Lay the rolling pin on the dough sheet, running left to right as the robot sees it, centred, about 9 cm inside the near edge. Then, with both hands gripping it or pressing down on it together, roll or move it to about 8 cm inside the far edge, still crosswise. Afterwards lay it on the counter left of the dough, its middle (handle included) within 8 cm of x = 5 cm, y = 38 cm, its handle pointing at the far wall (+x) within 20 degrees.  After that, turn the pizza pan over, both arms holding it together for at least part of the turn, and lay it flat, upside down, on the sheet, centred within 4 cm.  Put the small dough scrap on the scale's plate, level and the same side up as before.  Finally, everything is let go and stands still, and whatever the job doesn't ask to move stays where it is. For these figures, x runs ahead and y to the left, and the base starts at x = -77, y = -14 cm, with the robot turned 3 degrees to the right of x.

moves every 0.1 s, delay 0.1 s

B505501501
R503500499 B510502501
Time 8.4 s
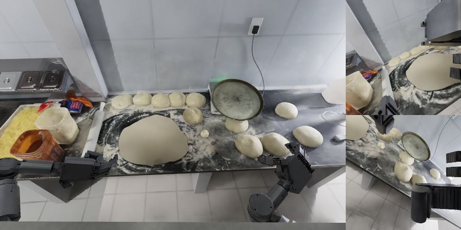C546 R609664342481567571402491483124e603630238 L401672347467547582594511532129e386626259 E500547

R503500499 B514503501
B518504501
B519504501
B519504501
B519504501
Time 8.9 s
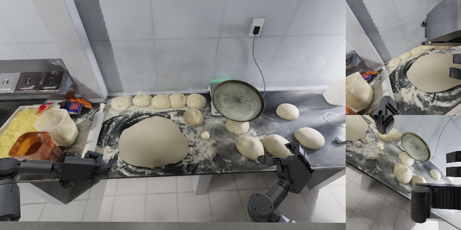C546 R611668344481567571402491483124e604634239 L402675349467547582594511532129e387630259 E500547

B519504501
B519505501
B519505500
B519505500
B519505501
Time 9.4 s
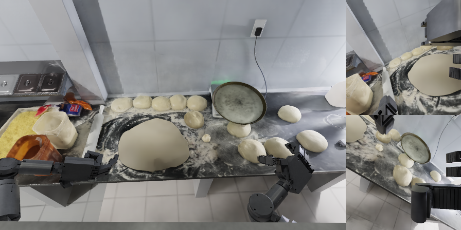C546 R610666340482567572402491484124e603632236 L402674348468547582595511531129e386628259 E500547

B519504501
B519504501
B519504501
B519505501
B519505501
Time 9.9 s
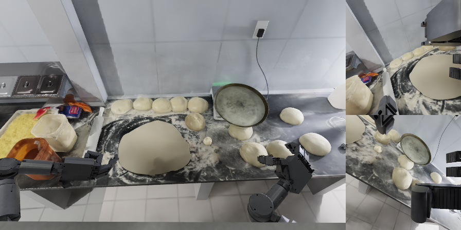C546 R612667341483567572402491484124e604633237 L404675350468547583595511530129e387629261 E500547

B519505501
B519505502
B519504502
B519504502
B519504501
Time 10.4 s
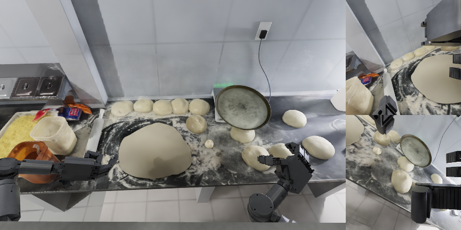C547 R615671343481567571402491483124e609637239 L406679348467547582594511532129e392633259 E500547

B519504501
B519505501
B519505501
B519505501
B519505501
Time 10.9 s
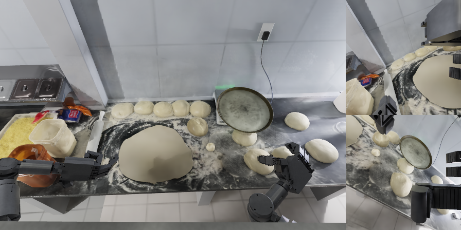C546 R613670341481567571402491482124e607636237 L404677346467547582594511532129e390631257 E500547

B519504501
B519504501
B519504502
B518505502
B518505501
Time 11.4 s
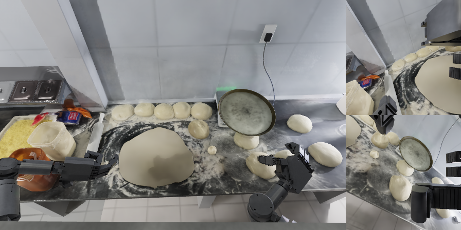C547 R614669342481567572402491483124e607635238 L405676348467547582594511531129e390630259 E500547

B519505501
B519504501
B519504501
B519504502
B519505502
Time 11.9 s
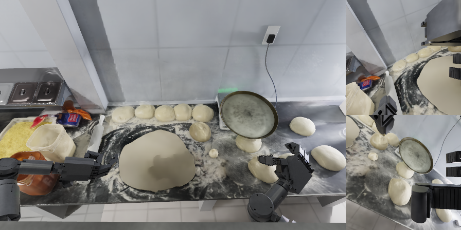C547 R611668343480567571402491481124e606634238 L402676345466547582594511533129e389630256 E500547

B519505501
B519505501
B519505501
B519504501
B519504501
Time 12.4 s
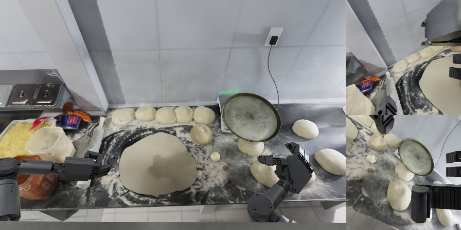C546 R611664347481567571402491482124e605630243 L402671351466547582594511532129e388625262 E500547

B519504501
B519505502
B519505502
B519505502
B519505501
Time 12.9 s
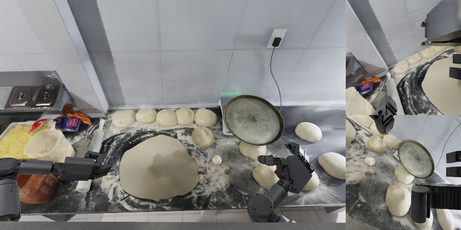C546 R606666347481567571402491482124e600632243 L397674351466547582594511532129e383628262 E500547

B519504501
B519504501
B519504501
B519505501
B519505501
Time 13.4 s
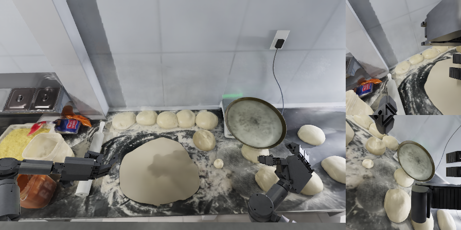C547 R611671340482567572402491483124e604637236 L403679347468547582594511531129e387633258 E500547

B519505501
B519504502
B519504502
B519504501
B519505501
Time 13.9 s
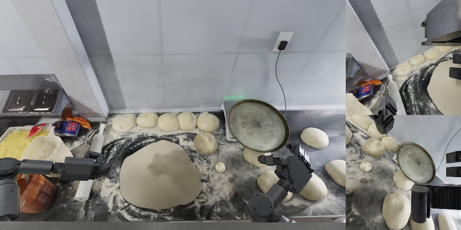C546 R612665343481567571402491482124e606631239 L403672347466547582594511533129e389626257 E500547

B519505501
B519505501
B519505501
B519504501
B519504502
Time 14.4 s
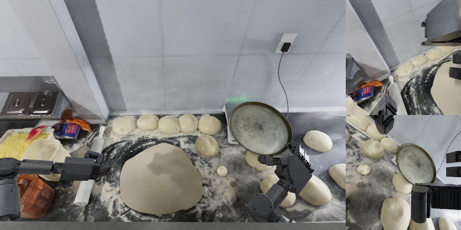C546 R614666340481567571402491482124e609632236 L406674344466547582594511532129e391628255 E500547

B519504502
B519504502
B519505501
B519505501
B519505501
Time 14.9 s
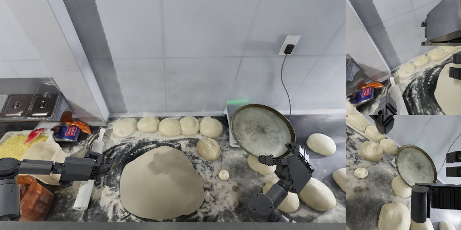C547 R612664340481567571402491482124e606630236 L403672345467547582594511532129e388626256 E500547

B519505501
B519504501
B519504501
B519504502
B519505502
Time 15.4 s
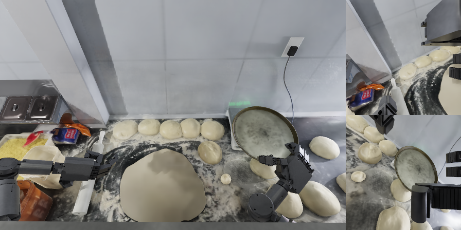C546 R614667340481567571402491482124e608632236 L406674345467547582594511532129e391628256 E500547

B519505502
B519505501
B519504501
B519504501
B519504501
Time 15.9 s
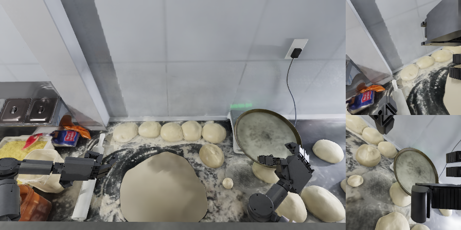C546 R611666343481567571402491483124e604632238 L402673348467547582594511532129e387627259 E500547

B519505501
B519505501
B514504501
B509503501
hold
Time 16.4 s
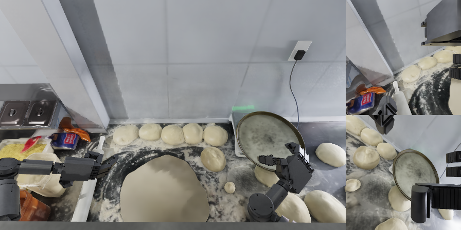C546 R609664345481567572402491483124e602630240 L400672351467547582594511531129e385626261 E500547

hold
hold
hold
R500501500 L500500500500501501500
R499501499499499499500 L499501500500503502500
R498503498499497499500 L498502500500505503496
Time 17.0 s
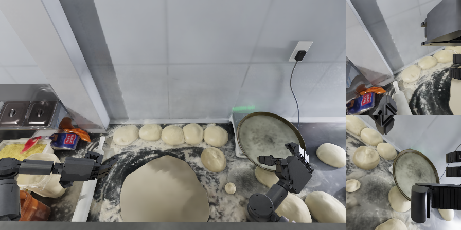C546 R613666340482568571402492483124e606632235 L404674346468546583595512530129e388627258 E500547

R497505499499496499500 L498502499499506505500
R496507498498496497500 L498502499499509507500
R496508497498495497500 L498503500500511508500
R495509496497494497494 L496504500500512509500
R494510496497493496494 L496505499499514510500
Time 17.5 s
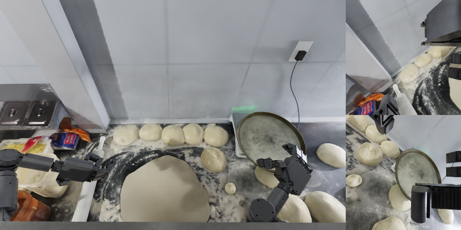C547 R609670335479571567403495475117e607632231 L400676343477543588596525513123e380624260 E500547

R494510496497493496500 L496505499499514510500
R494510496497493496500 L496504499499514510500
R494510496497493497496 L496504499499514510500
R495510496497493497500 L495504500499514510500
R494511496497493496500 L495504500499514510500
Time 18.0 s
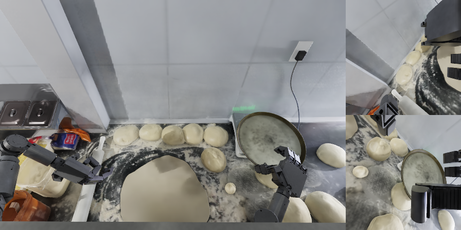C547 R606675333476576560407500463112e612631229 L399679342494541591589543486123e375618268 E500547

R494511496497493496500 L496504500499514510500
R494510496497493496495 L496504499499514511495
R494510496497493496495 L496504499500514511495
R494510496497493497500 L496505499500514510500
R495510496497493496500 L495505500499514510500
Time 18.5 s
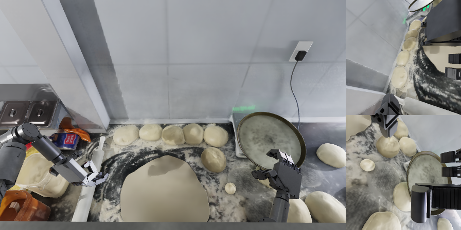C547 R602681331474581552413504450106e616630228 L397681341511543590573558463116e374612275 E500547

R495510496497493496495 L495504500499514511500
R494510497497493496495 L496503500499514511500
R494511496497493496500 L496504500499514510500
R494510496497493497500 L496504500500514510500
R494510496497493497500 L496505500500514510500
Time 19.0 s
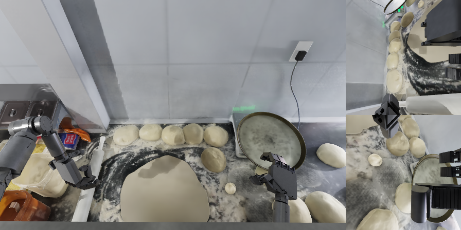C547 R599686329473586543421506439102e620629228 L394684341526548584547569446117e377607281 E500547

R494510496497493496500 L496505500499514510500
R494510496496493496493 L496505500498514510500
R495511496497493496493 L496506500498514510500
R495511496497493496500 L496506500498514511496
R494510497497493496500 L496507500498514511500
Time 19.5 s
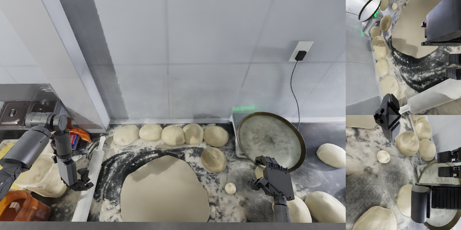C547 R595693326474591534431507428093e624628229 L392687340538557573517574434116e382603287 E500547

R494510497497493497496 L497508500498514510500
R494510496497493497500 L497509500497513510500
R494510496497493496500 L497509500496513510500
R494510496497493496500 L497508501497514510500
R495510496497493496495 L497508501497514510500
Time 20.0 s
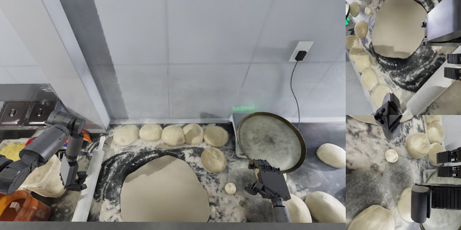C547 R592698324476594525441507419091e627628230 L391692340543568559485570430112e393599292 E500547

R495510496497492496495 L497509500496514510500
R494510497497492497500 L497509500496514510500
R494511497497493496500e514512492 L499509501497514510500
R494513496497493496496e513514491 L497512500497514511496
R494512495497493497495 L497511499496514510500
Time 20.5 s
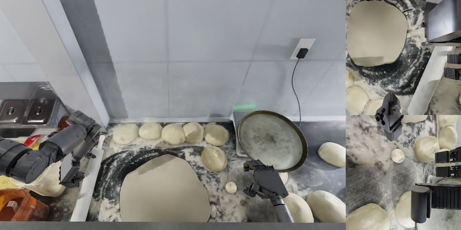C546 R586701324480597517455506411084e631628231 L388695341543580543454560434111e404597296 E500547

R495511496497493497500 L496511500496514510500
R495511497497493496500e514512498 L497511500496513511500
R494513496496493497500 L497512500497513511500
R494513495496493497500 L497512499497514510500
R495511496497493496493 L496510498496514510500
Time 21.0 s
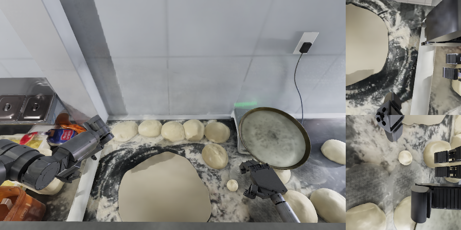C547 R585699324486599509464503407080e635624231 L388692349536590525427544448108e411599300 E500547

R494512496497493497493 L497511500496514510500
R497506498498497498500e504508496 L498507500497508506500
R497508498498497498500e500506496 L498507500498507506500
R495509497498495498500 L497507500498510508500
R497507498498496498500 L498508498498508506500
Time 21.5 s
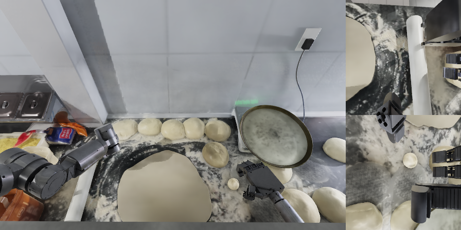C547 R582700326490600502478500403072e642622238 L386693344525596515413529460108e417605293 E500547

R497506498498496498496 L498506499498507506496
R496507498498495498500 L498506500497508507500
R497508498498496498500 L498507500498509506500
R499504499e499503497 L499505500499505504500
R498504498499498499500e499504496 L499504500498504504500
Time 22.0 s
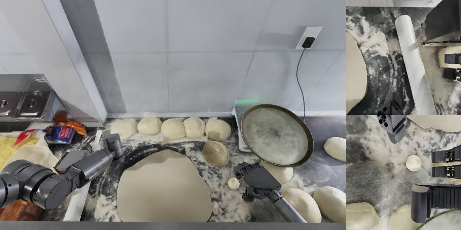C546 R581698322493600499484498401068e645619236 L387692341518598509407520470103e421606286 E500547

R497506498499497498500 L498505500498506505500
R497506498499497498500 L498505500499506505500
R498506498498497499500 L498505500499505504500
R499504499499497499500 L499503500498505503500
R499504499 L499503500499504503500
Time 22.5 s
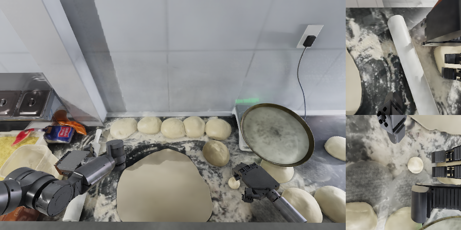C546 R581697322496600497489496401068e646617237 L387690343511599504403511480103e423607285 E500547

R498503499499498499500 L499503500499504503500
R499503500 L499503500499504503500
R499503499499498499500e500504498 L499503500499503503500
R499503499 L499503500499502503500
R498504499 L499503501500503502500
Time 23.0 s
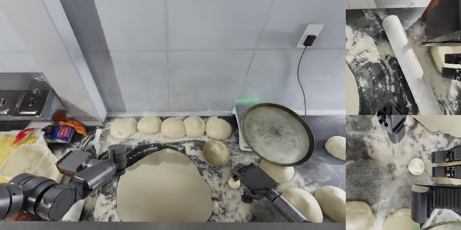C546 R580697322498600496493496400068e646617238 L387691343507600502401507486103e424608283 E500547

R499503500499499499500 L499502500499503502500
R499502500499498499495 L499501500499502502500
R499502499499499500495 L499501501500502502500
R500503499499499499500 L499502500499503503500
R499503499 L499503500499503503500
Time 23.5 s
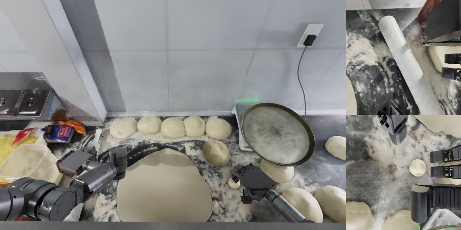C546 R580698321500600494494494400062e646617238 L387692343503600501400503491103e425610281 E500547

R499502499500499500500 L499503501500502502500
R499503500 L499502501
R499502500500499499500 L499501500499502502500
R500503499499498499500 L499502500499503503500
R500502500
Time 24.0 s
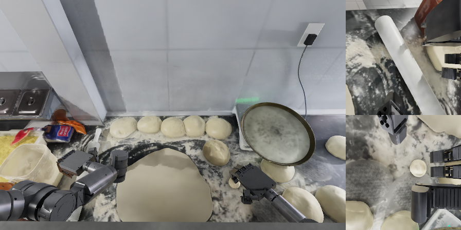C546 R579698321500600493497493400062e647616239 L386692342500600500400500495103e425610280 E500547

hold
hold
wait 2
L499502501
L498503502
L496506503
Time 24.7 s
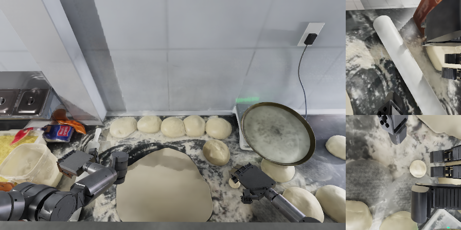C546 R577698321500600493497493400062e645617239 L384692343500600499400500496103e423612281 E500547

L494507504
L493509505
L492510505
L492510505
R500498499 L493510505
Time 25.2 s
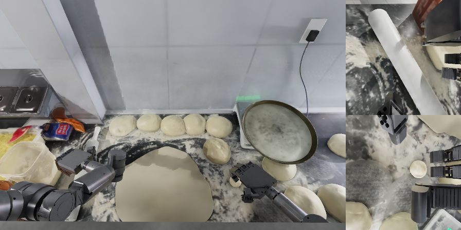C546 R581695319501600493498493400062e652616238 L385693342500600499400500495103e426612278 E500547

R500497499 L493510506
R499497500 L492510506
R499496500 L492510506
R500495499 L493510505
R500496499 L494510505
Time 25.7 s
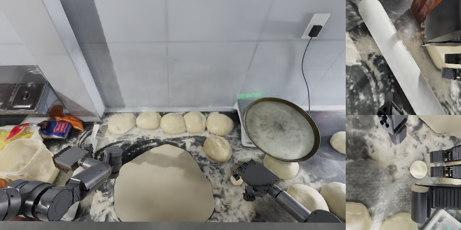C547 R578690318500600493497493400062e651614237 L378693345500600499400500496103e421613279 E500547

R500496500 L494511505
R500496500 L496512504
R499496499 L498513503
R500495499 L499513502
R500495499 L500513502
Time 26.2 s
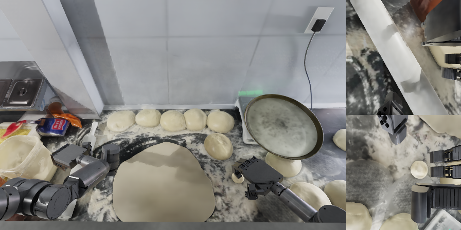C546 R578682321500600493498493400062e654610243 L375691350500600499400500495103e419611284 E500547

R500495500 L500514502
R500495499 L500514503
R500495499 L500508502
R500495499 L500507501500500499496
R499493500 L500509502
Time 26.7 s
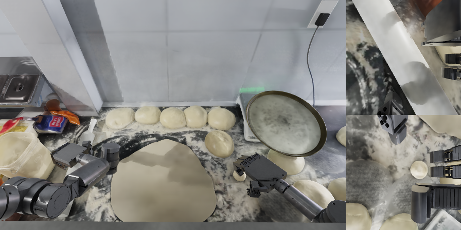C547 R583679320500600493497493400062e662610242 L381693350501600499400501496101e424614283 E500547

R500494500 L500508502
R500497499 L500508501
R500497499 L500508501
R500498500 L500509501
R500497500 L500505501
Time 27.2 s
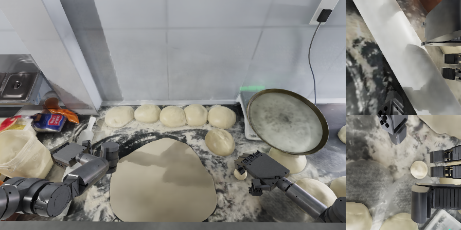C547 R577673320500600493498493400062e658605244 L375691351501600499400501496099e419611284 E500547

R500497500 L499503501
R500496500 L499504501
R500496500 L500503501500500501460
L500502500500500501460
L500501500500500500471
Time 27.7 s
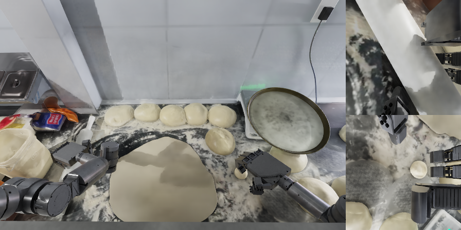C546 R577670319500600493498493400062e659603245 L375690349500600499400500495061e419610282 E500547

L500500500500500500472
L500500500500500500477
L500500500500500500477
L500500500500500500477
L500495500
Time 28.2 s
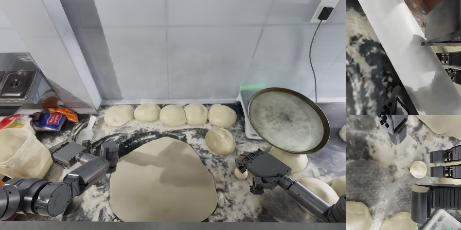C546 R577669319500600493498493400062e659602245 L375690349500600499400500495061e419609282 E500547

L500490500
L500486500
L500485501
L500491501
R500503499 L500496500
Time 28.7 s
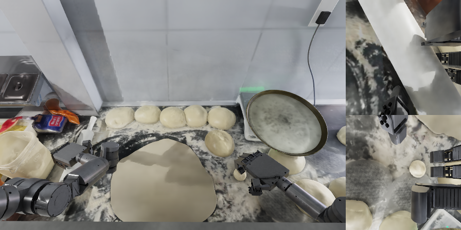C547 R578673320501600493497493400062e658605244 L376690351501600499400501496061e419610284 E500547

R500505499
R500505500
R500503500
hold
hold
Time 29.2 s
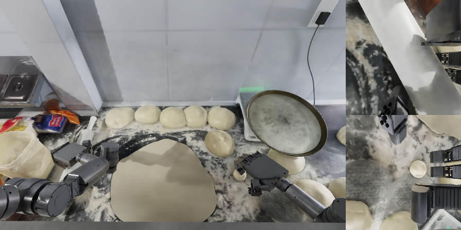C547 R583676320501600493497493400062e663607243 L381692351501600499400501496061e424613283 E500547

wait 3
L499498500e499501499
L496495500501499501490e498504496
L493492500501499502490e496507492
L491488499501498503490e494510489
L492486497502498503490e492512487
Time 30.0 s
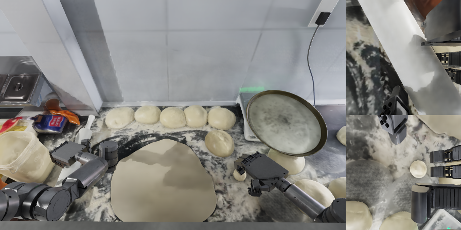C547 R583677320501600493497493400062e663608243 L379689351498600500400498494061e422616279 E500547

L494485494502498503490e491514483
L498485492e491513481
L502485490e490514479
L506487488e491512479
L510489486499500499490e491511480
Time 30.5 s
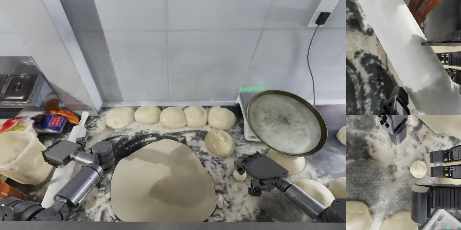C547 R583677320501600493497493400062e663608243 L378681347495600502400495492060e417624269 E500547

L512490485499501497490e491510480
L513491486499502497490e490510479
L512494486499503497490e492507482
L510496489499503497490e494505486
L506498493e497502493
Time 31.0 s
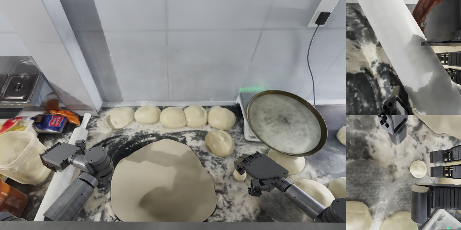C547 R583677320501600493497493400062e663608243 L384677339500600500400500495060e413628260 E500547

L503499498e499500498
hold
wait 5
L503499502500502500490e499500499
L510498506500506501490e498500498
L520496512501512502490e495501495
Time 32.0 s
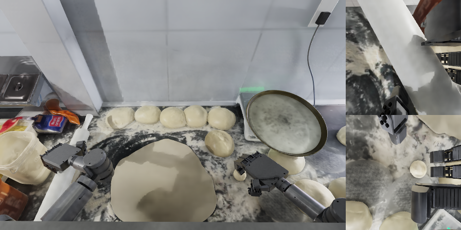C547 R583677320501600493497493400062e663608243 L387676340499600499400499499060e412629258 E500547

L531496517502518503490e492502493
L542497517503523503490e490502491
L553497513502527503490e488502488
L564499507501531504490e486502488
L573503498501533503490e485501488
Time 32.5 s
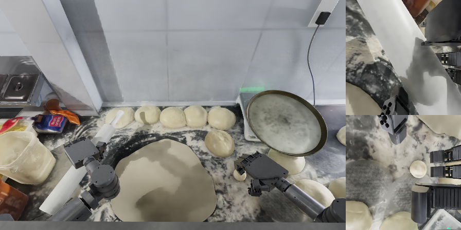C547 R583677320501600493497493400062e663608243 L417675347494600505414492550060e406630253 E500547

L579506486500534502490e484501488
L581508473499535501490e483500488
L580509461498535501490e482500488
L575511450497534501490e483499490
L567511442497531500490e484498492
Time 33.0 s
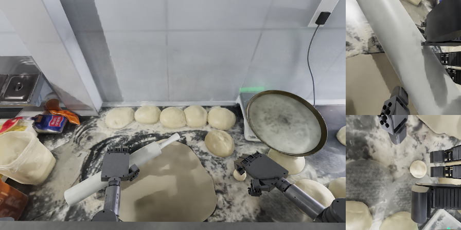C547 R583677320501600493497493400062e663608243 L456679330497600506457493590060e398630248 E500547

L557510438496528499490e485498493
L546508440496525499490e486498494
L535506447497520499490e489498495
L524504459497515500490e493499496
L513502476498509500490e495499498
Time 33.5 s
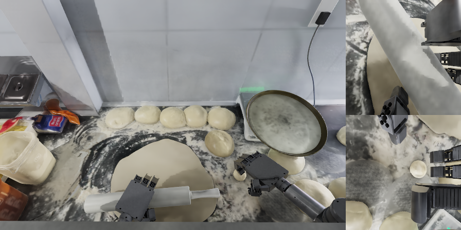C547 R583677320501600493497493400062e663608243 L478683300499600500499500600060e391630245 E500547

L504500491e498499499
hold
hold
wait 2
R498500499 L500501500
R496500498 L500503500
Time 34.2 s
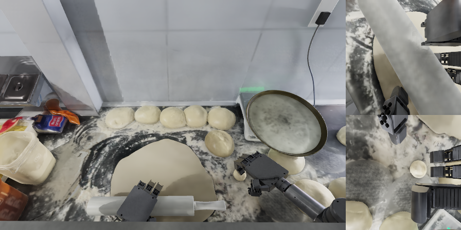C547 R583677320500600493497493400062e662608243 L479684298499600500501500600060e390629244 E500547

R493500497500501500500 L500507500
R491500496 L500510500
R489500495500501500500 L500511500
R489500494500502500500e489513487 L501511500
R489500494e488514485 L500512500
